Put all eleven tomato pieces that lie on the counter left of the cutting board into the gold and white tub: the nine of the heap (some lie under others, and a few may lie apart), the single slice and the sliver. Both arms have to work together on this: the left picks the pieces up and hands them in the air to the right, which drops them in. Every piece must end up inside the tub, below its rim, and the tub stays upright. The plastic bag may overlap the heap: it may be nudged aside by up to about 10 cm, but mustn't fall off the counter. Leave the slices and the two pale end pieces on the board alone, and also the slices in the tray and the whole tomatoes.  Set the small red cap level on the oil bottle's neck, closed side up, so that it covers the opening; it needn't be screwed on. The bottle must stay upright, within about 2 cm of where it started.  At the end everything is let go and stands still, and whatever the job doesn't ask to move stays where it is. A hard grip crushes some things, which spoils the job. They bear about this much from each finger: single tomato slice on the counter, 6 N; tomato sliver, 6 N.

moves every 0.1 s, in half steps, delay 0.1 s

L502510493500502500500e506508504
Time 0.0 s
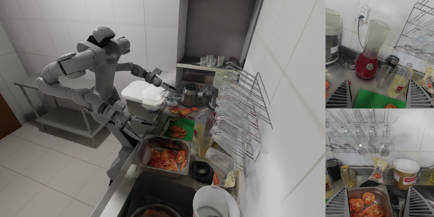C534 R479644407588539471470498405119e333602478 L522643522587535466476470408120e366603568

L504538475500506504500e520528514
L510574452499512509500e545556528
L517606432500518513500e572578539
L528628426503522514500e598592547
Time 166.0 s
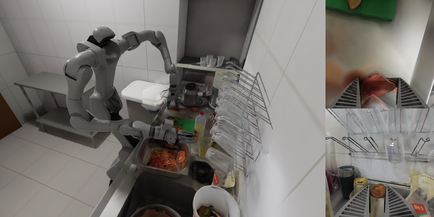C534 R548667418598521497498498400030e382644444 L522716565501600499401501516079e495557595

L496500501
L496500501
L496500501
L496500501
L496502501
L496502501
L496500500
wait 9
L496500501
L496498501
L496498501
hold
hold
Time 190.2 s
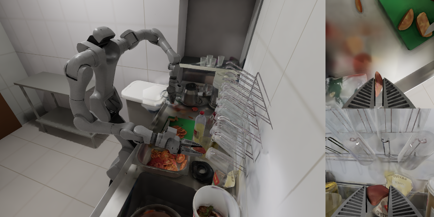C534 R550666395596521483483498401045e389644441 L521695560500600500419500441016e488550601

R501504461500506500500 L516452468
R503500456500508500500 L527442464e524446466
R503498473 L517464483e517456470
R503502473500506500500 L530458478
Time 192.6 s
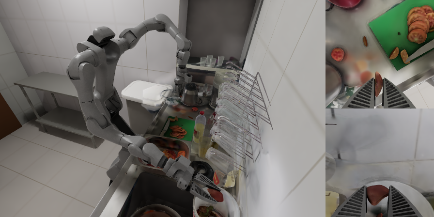C534 R556668334584524452451499413045e416640428 L535665540500600501421500438016e496525580

R501496470497504499531
R501494487497502499531
R499498496500502500516
hold
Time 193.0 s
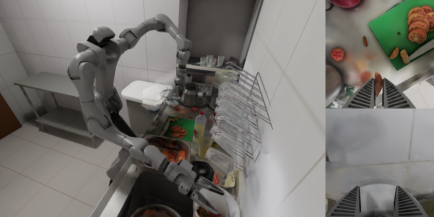C534 R556667329583523449448499414074e419639426 L535665540499600501421500439016e496525580

hold
hold
hold
R474500516
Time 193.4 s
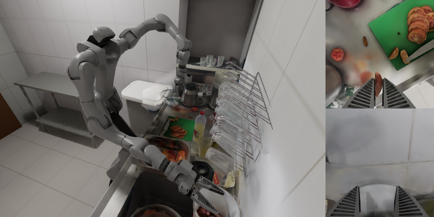C534 R556667329583523449448499415074e418639426 L535665540500600501421500439016e496525580

R450496531
R443504536
R460508525
R467508521
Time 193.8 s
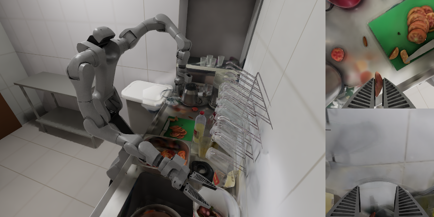C534 R549665334583523449448498415074e410642430 L535665540500600501421500439016e496525580

R469504520
R471504519
R474504516
R479504512
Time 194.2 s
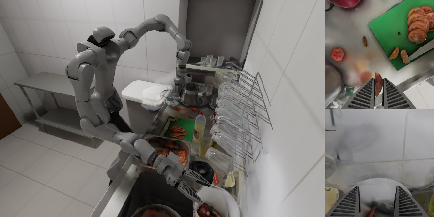C534 R543665337583523449448498415074e404643433 L535665540500600501421500439016e496525580

R483504511
R486504509
R488504509
R488502507
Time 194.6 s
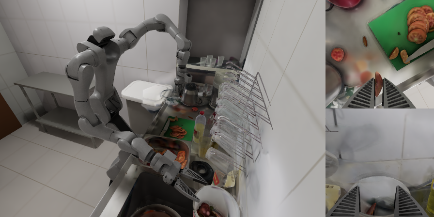C534 R540665339583523449448498415074e401644434 L535665540500600501421500439016e496525580

R488502507
R489502506
R493504505
R497504503
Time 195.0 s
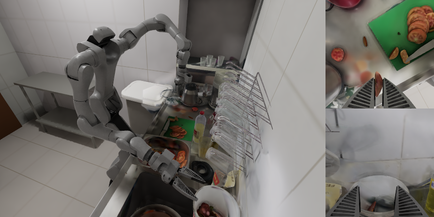C534 R539665340583523449448498415074e399644435 L535665540500600501421500439016e496525580

hold
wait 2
R507502519498496501500e496500501
R529502566496486501500e489502506
R556502635494470502500e480502510
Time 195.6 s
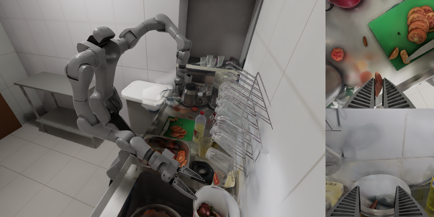C534 R540666344584524451450498414074e398644436 L535665540500600501421500439016e496525580

R569502698493458503500e470502516
R565506755490448502500e460502519
R548510807492440501500e451500523
R516512842494434502500e444498523
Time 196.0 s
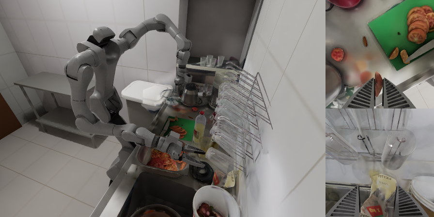C534 R553668391595524480481494402074e392644439 L535665540500600501421500439016e496525580

R477508858496432501500e440494522
R475502708498462501500e462496512
R454498703502462499500e462494512
R415492794504446499500e448490515
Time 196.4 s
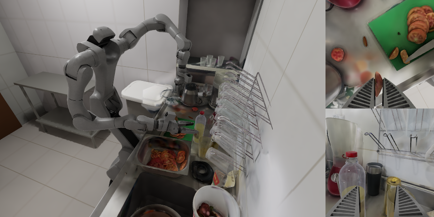C534 R549669451595525517520493402074e382644443 L535665540500600501421500439016e496525580

R435492697502464499500e463492509
R425486666503468497500e467492508
R390476722506456498500e457488510
R373468722507456497500e455486510
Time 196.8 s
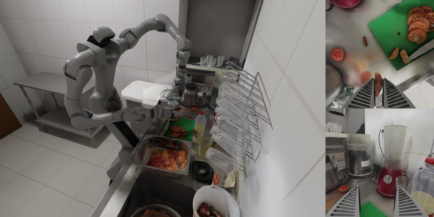C534 R532667498586523546548496413074e375642446 L535665540500600501421500439016e496525580

R401472652506468498500e466490506
R437482588504480499500e480494503
R474490533501492497500e492496501
R493498509
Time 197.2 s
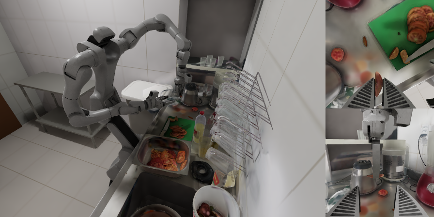C534 R514662525575520563564499424074e369640447 L535665540500600501421500439016e496525580

R497498503
R497500503
R497500503
R497500503
hold
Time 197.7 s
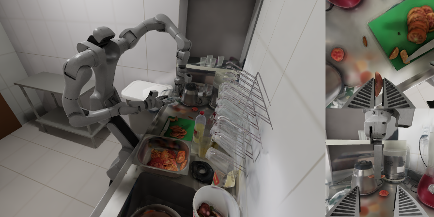C534 R514662526575519563565499424074e368640447 L535665540500600501421500439016e496525580

hold
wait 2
R517504517500500500495
R535508532498500501495
R551504534
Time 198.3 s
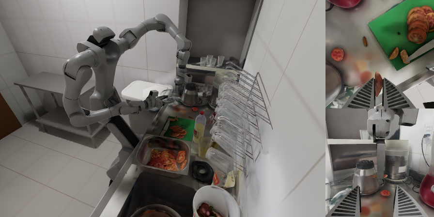C534 R515663529574520564566498425070e370641449 L535665540500600501421500439016e496525580

R553506534497502499500
R553506534
R553504534499500496500
R551502534
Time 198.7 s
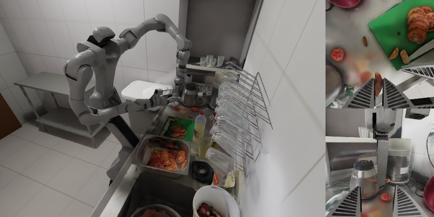C534 R524665537574520564566497425069e380642454 L535665540500600501421500439016e496525580

R551500534499502496500
R545498528
R539496524
R532496516
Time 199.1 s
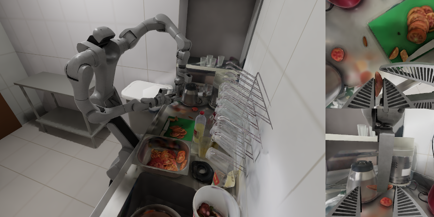C534 R532667544575520564565496424069e388642458 L535665540500600501421500439016e496525580

R526496512
R515496505499500498485
R508494499499500498485
R504494499500500500494
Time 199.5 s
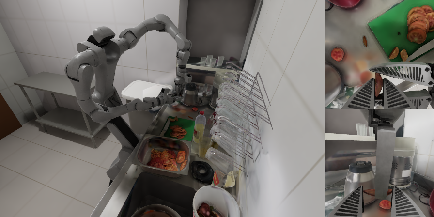C534 R535668546575520563565495424059e392642460 L535665540499600501421500438016e496525580

R503494501
R502494499
R502494499
R502496499500500500507 L500500500500500500515
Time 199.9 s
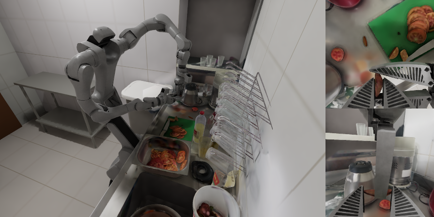C534 R535667546575520563565495424057e392642460 L535665540499600501421500438016e496525580

R503496501 L500500500500500500515
L500500500500500500508
hold
R499504498
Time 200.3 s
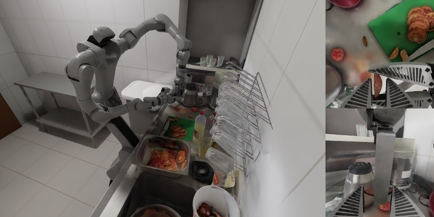C534 R536666546575520563565495424057e393642460 L535665540499600501421500438030e496524580

hold
L500476500
L500452500
R503502473500504500500 L501458508500502500540
R504502447500508500500 L506474515500502500540e485480501
R503504435500512500500 L508484521500500500539e487482500
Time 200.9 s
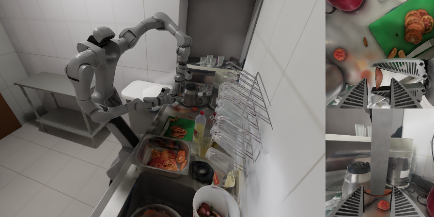C534 R536666542576520562564495423057e392642459 L534658540499600500421499439057e494522581

R503504435501512502500 L515482518501500497521
R503504435503510501500 L520486518501500497510
R503504435503510501500 L517492523
R502500437500512500500 L528512528501496497500
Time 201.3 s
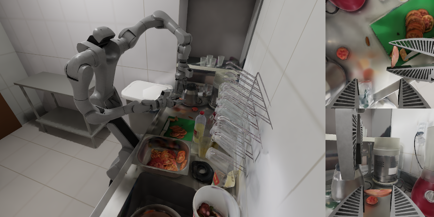C534 R538667529580520556558495419057e387643456 L536656542499600500421499439087e492520581

R502498435500512500500 L539530530499492498500
R503504435501510502500 L543546529499490498500
R503506435501510502500 L543550524499492498500
R502504435501512502500 L543552524499492498500
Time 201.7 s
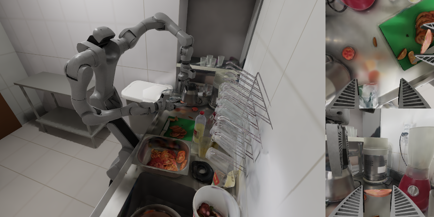C534 R539666516584520550552495415057e384643454 L543661547501600499424500435087e495524581

R502504435501512502500 L543552524499492498500
R502504435503512501500 L541552525500492500500
R503504435502512499500 L541550525502492499500
R504500437500510500500 L542552527501494497500
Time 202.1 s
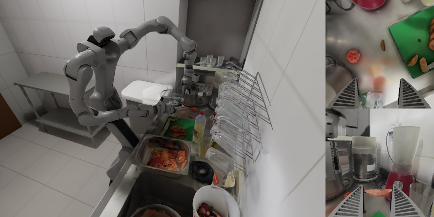C534 R540667503588520543544496411057e381643452 L552671550501600497428499431087e500530578

R504498437500510500500 L541554525501494497500e524544489
R503500435500510500500 L541554525499492498500e525548486
R503502435503512501500 L533558531500492500500
R503500435503512501500 L537556531502494499500
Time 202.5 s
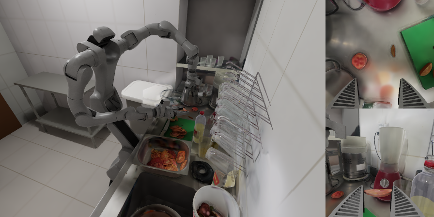C534 R542667490591520536538496408057e379643451 L561681554503600496431499427087e505537574

R502500437500512500500 L539554526502494499500
R503502435500512500500 L538554528502494499500
R503502435502510499500 L538554528502494499500
R502498461502506499500 L522534519
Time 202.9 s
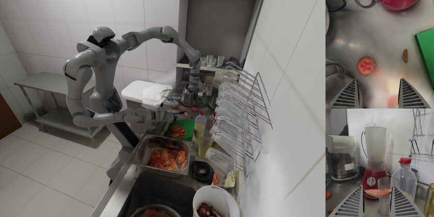C534 R543667476594520529530496405057e378642450 L569691558504600496435499424087e510546568

R501498470500506500500 L518532519502496499500e509534490
R501500461500506500500 L525532516e508540488
R502502459501508502500 L519536527502496499500
R500502477 L507524519
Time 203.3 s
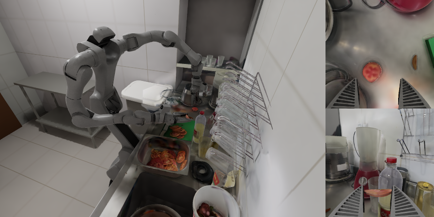C534 R544667469595520525526496404057e377642449 L574697560505600495437499422087e512553565

R501502480 L507516512
R502502476502504499500 L512512508500498500500
R501502478 L512512510
R501500480 L509510512
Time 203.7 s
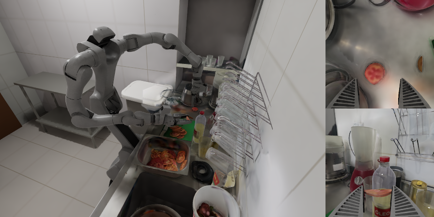C534 R544667465595521523524496403057e377642448 L575700561505600495439499421087e513557563

R501500485500504500500 L506508511
R500498487 L507508508
R500498487 L507508508
R501502485 L507508508
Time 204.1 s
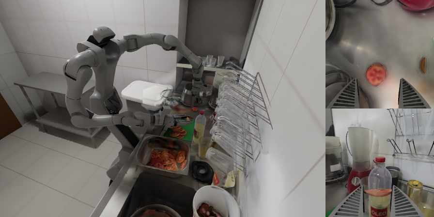C534 R544667462596520521522497403057e377643448 L576702562505600495439499421087e513559561

R500504487500502500500 L508506510502498499500
R499502492 L505502509
R500502494 L500502506
R500500496 L500502504
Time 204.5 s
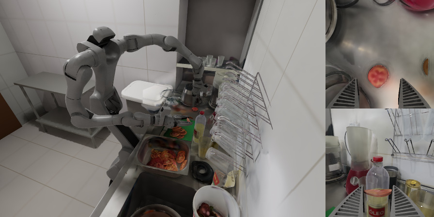C534 R544667461596521521522496403057e377643448 L578702562505600496439500421087e514561560

R500500496 L500500504
R500500496 L500500504
R500500496 L500500504
L500500504
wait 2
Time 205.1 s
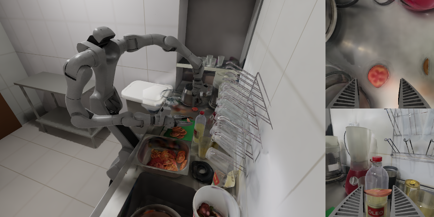C534 R544667460596520520522496402057e377643448 L577702562505600496439500421087e514561560

hold
R501500474500506500500 L501516502500500500478
R504500447500510500500 L501534502500500500478
R505500438503510501500 L499542496500502500491
R505500438503510501500 L497540493
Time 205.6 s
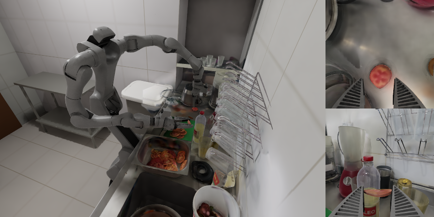C534 R545667453597520516517497401057e377643448 L578706564505600497440501420063e514564558

R504502441500510500500 L497536491
R506504440498510501500 L497532493
R507502438500510500500 L499528492
R507500438501510502500 L499524492
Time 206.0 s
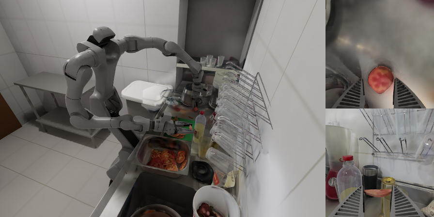C534 R546667440597521508509497400057e378643447 L577713564505600497439501421064e514570555

R507498440500510500500 L499520492
R507498440500510500500 L499516492
R509498437500510500500 L499508492497500499490
R509498437500510500500 L499504492497500499490
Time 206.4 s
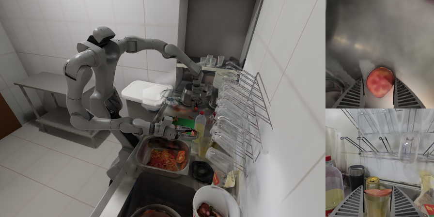C534 R547667427598521501502497400057e380643446 L577716564505600497439501421061e514574553

R507500438501510502500 L502500493498500501495
R507500438501510502500 L502500493
R507502438500510500500 L500502496e500500504
R507502438500510500500 L497502497
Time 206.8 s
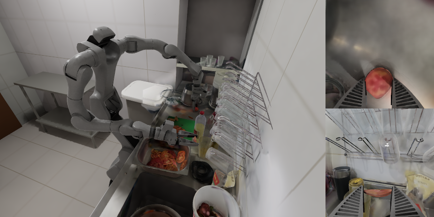C534 R548667413598521494494498400057e383644444 L578716562506600496439500421054e514574554

R509496437500510500500 L491482510
R510496436500510500500 L497454503
R509500439501510502500 L500432489
R507502438501510502500 L495426487
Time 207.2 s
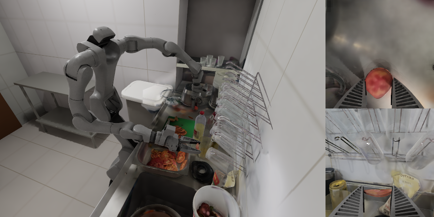C534 R550667400597521486487498401057e387644442 L576711563504600497439500421054e514569558

R508500446500510500500 L482432475497502497500
R507500455500508500500 L471438468
R506498459500506500500 L463438465
R505496475 L486458475
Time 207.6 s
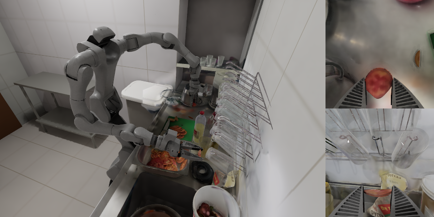C534 R551668389596522480480498402057e390644441 L568700560504600497439500421054e511555569

R505496475500504500500 L486460475
R506498464500506500500 L472452472499504498500
R506500457501506502500 L466442466
R505500475 L489458476
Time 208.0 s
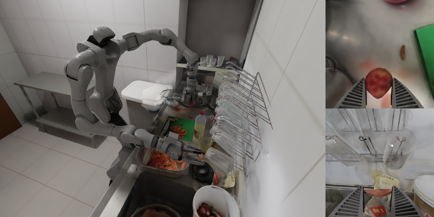C534 R551667383595521477476498403057e393644440 L561693555503600496438499421054e507548577

R505500475500504500500 L489458476
R505502466500506500500 L475450473
R506496457500508500500 L468442467499504496500
R505494475 L490460478500504494500
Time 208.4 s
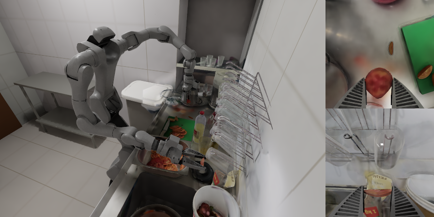C534 R552668376594522473473498404057e395644438 L553686551503600496438499422054e502544583

R506496476500504500500 L490460480500504494500
R506500466500506500500 L478450474
R506500457500506500500 L471440468
R505496475 L492458479
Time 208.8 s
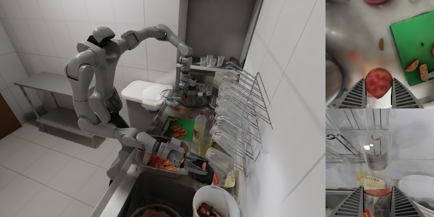C534 R552668369593522469469498405057e398644437 L545679547503600496437499422054e498541588

R507494472500504500500 L495458481499504496500
R507496461500506500500 L480450475e480470510
R506496457500506500500 L479448473500504494500e480466510
R507496450500508500500 L501444470498504490500
